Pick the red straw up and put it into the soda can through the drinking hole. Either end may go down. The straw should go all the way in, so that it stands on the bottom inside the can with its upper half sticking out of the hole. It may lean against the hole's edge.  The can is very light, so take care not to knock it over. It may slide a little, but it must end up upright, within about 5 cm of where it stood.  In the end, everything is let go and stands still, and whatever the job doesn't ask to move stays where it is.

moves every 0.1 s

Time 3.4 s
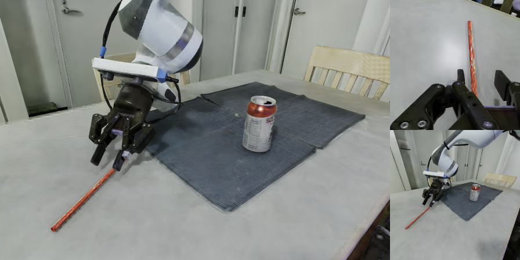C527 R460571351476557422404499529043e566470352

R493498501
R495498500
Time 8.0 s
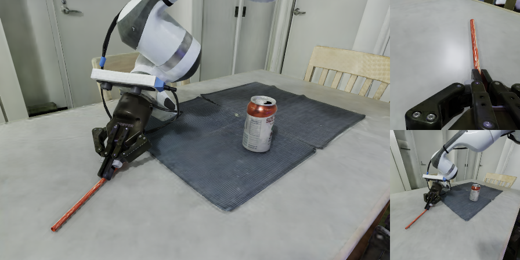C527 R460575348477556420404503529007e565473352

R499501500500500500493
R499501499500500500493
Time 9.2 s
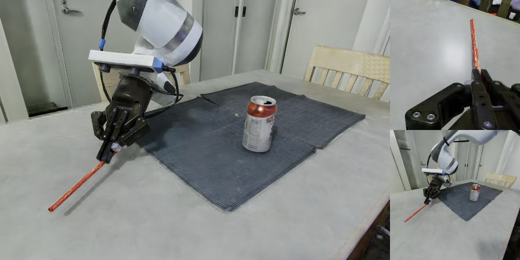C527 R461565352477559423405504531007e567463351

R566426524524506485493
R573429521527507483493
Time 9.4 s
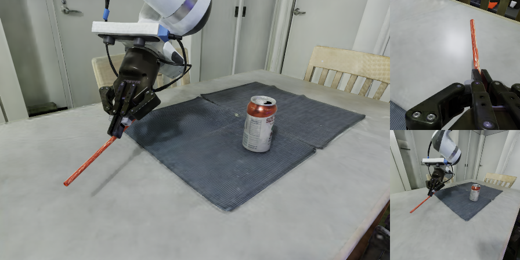C527 R467554356479568430406507534007e571450348

R578436518529508482493
R580442516530508482493
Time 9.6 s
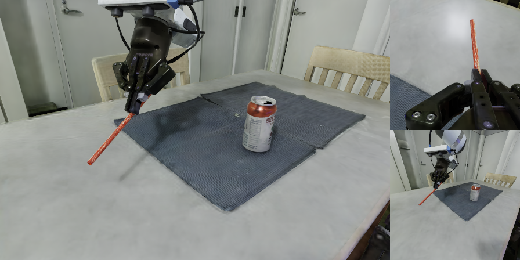C527 R475544361484578440408510538007e576437342

R581447515531508483493
R580449515530508484493
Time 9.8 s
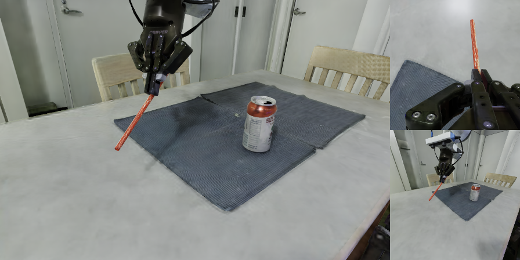C527 R482538363488585449410513542007e580428337

R580452515530508484493
R579454515530509484493
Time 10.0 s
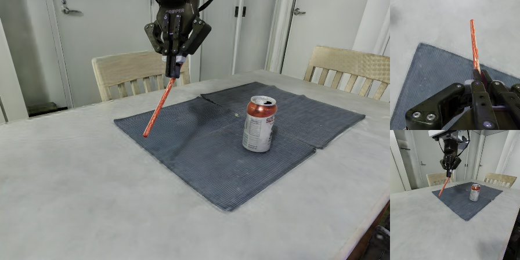C527 R494529367497594466414515549007e588419328

R577457515530509485493
R575460513530508485493
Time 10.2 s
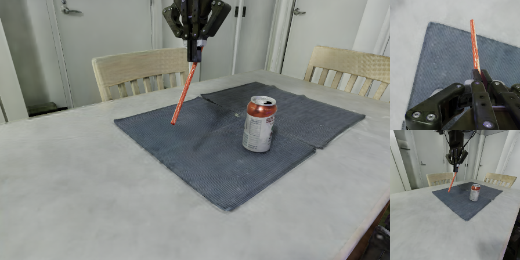C527 R503522371505598481418515555007e594413323

R571465511530507486493
R569469509530507485493
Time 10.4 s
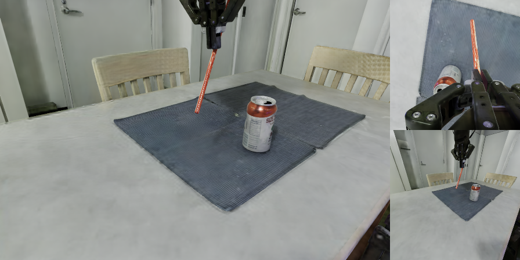C527 R512517374513599496421513560007e600409318

R565474506530507485493
R563478503530507484493
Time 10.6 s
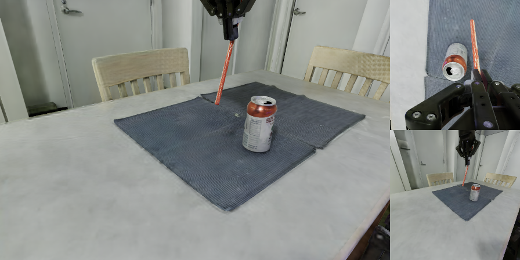C527 R519513376521597511425509566007e604407314

R558483501527507485493
R553488501524506486493
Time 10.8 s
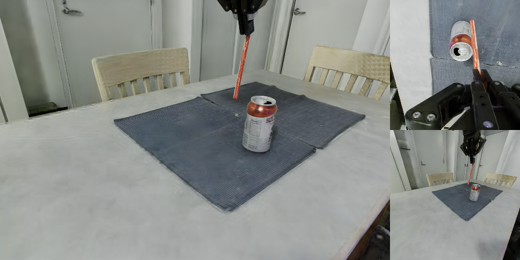C527 R526511378530593523429505570007e607406311

R547493502520504488493
R542497503516503490493
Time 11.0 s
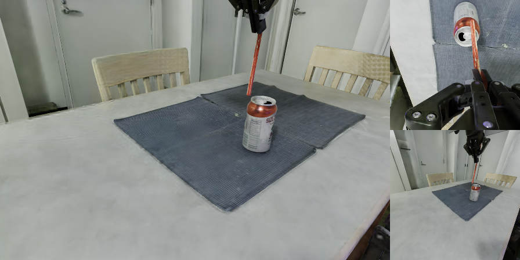C527 R531510379536588531432502573007e608406310

R535501502511501493493
R528503501507499495493
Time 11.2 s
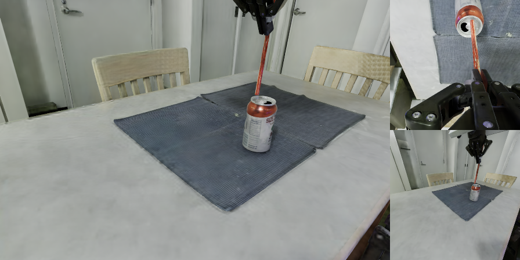C527 R534511380539585535433501574007e608406310

R522501498504498497493
R517499497502498498493
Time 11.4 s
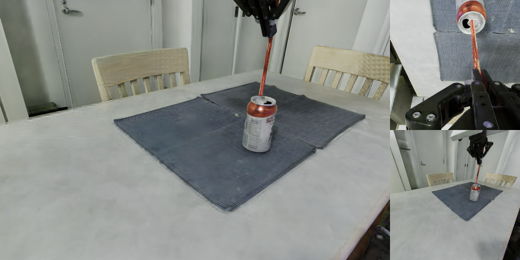C527 R536512380541584537433500575007e608406310

R514497496
R513496496
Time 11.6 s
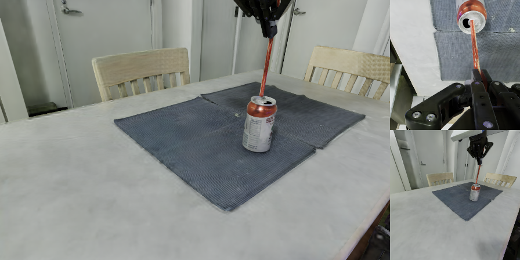C527 R537512380541583537434500575007e608405310

R513496496500497499493
R513496496500497499493
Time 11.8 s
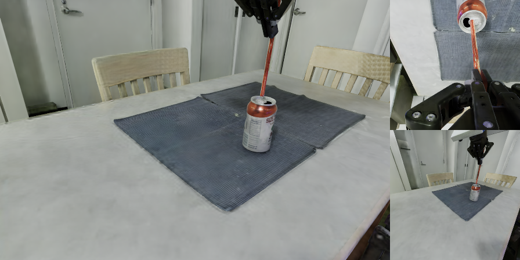C527 R537512380541583537434500575007e609405309

R511496496500497499493
R508497496
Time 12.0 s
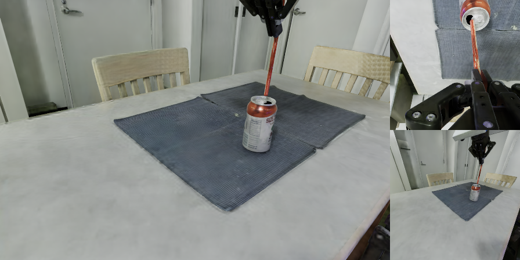C527 R539511380541583538433500574007e610405309

R504498498
hold
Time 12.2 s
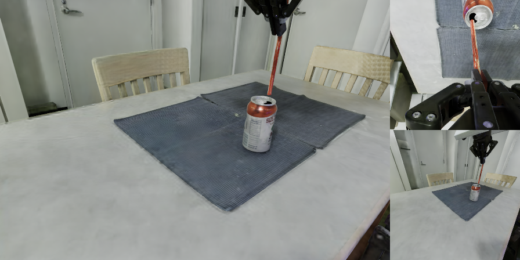C527 R540511379541583538432500574007e612405308

hold
R497502501
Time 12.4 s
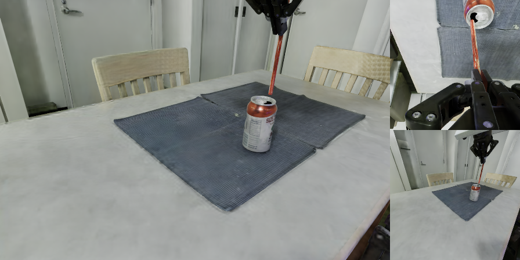C527 R540510379541583538432500573007e612404307

R497502502
R497502502
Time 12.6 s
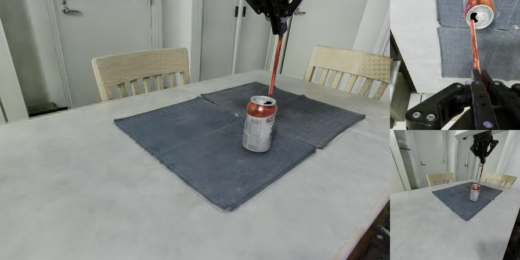C527 R540510379541583538432500573007e612404308

R497502502
R497502502
R497502502
R497502502
R497502502
R497502502
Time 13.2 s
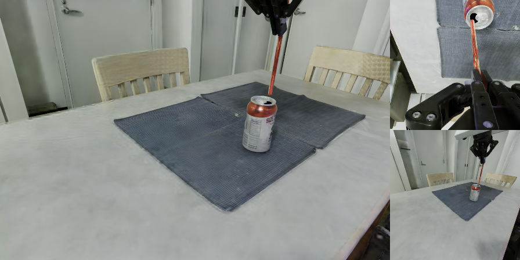C527 R540511379541583538431500573007e612404308

R498501501
R498500501
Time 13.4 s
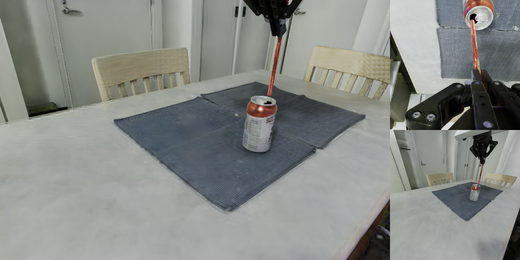C527 R540511379541583538432500573007e612405308

R498499501
R498499500
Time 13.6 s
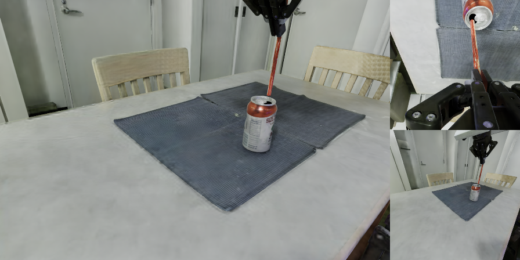C527 R540511379541583538432500573007e612405308

hold
hold
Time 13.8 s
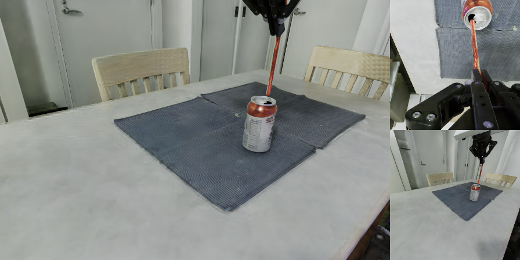C527 R539511379541583538431500573007e611405308

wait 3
R502501502
R504501503
R505505506
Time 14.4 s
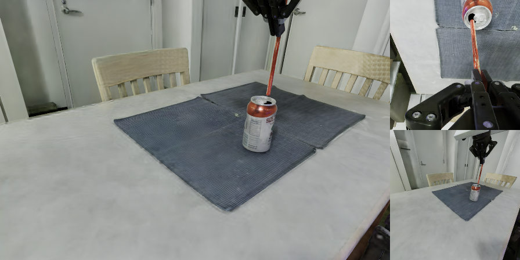C527 R540511380541583538432500573007e611405308

R506508507
R505510506
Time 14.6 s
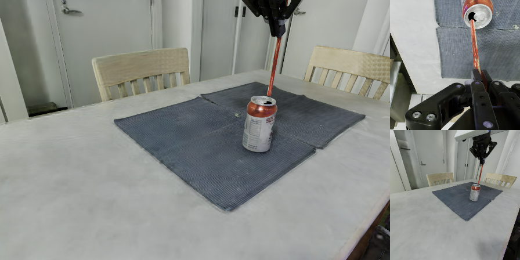C527 R540512381541583538432500574007e611405309

R504512504
R503511502
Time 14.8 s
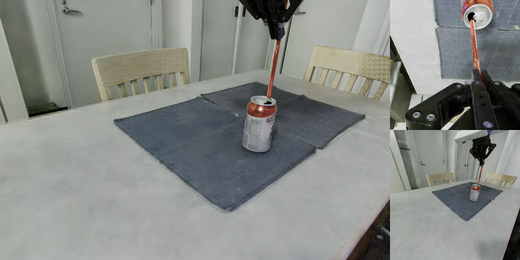C527 R540513381542583537432501574007e610405309

R503509501
R503506500
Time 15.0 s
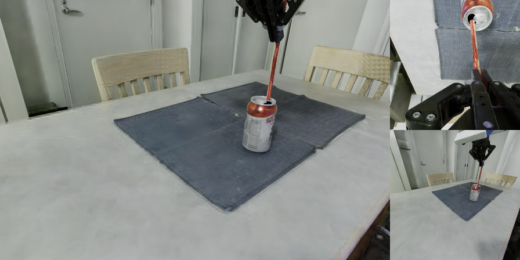C527 R540514381542583537432501573007e610405309

R503504500
R504502500
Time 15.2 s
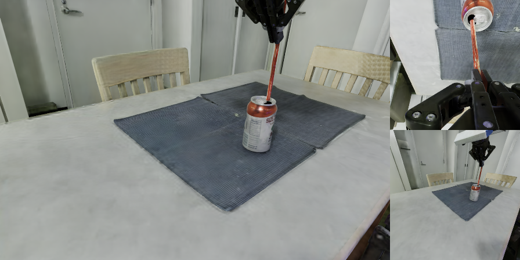C527 R540515381542583537432501573007e609405310

R504502500
R504502500
